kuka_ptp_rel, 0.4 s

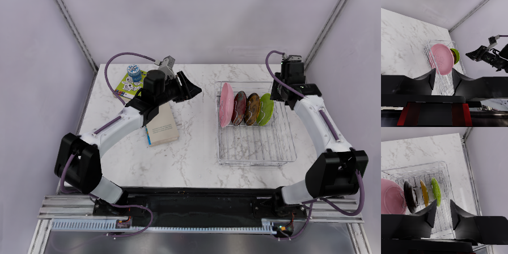R joints 4 84 75 -36 18 7, 391 -320 222, 71 -24 -66, -23 -97 11, 34. L joints -29 87 64 6 14 -40, 381 21 259, 69 -67 -28, -35 -64 68, 45. Camera -172 16 928, 51 2 -86, 1 -100 -2

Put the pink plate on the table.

R: PTP_REL {A1 -0.01, A2 -0.13, A3 -0.20, A4 -0.06, A5 0.08, A6 0.12}
L: PTP_REL {A1 -3.80, A2 5.16, A3 9.52, A4 -7.51, A5 4.89, A6 5.44}
L: GRIP(43.8)
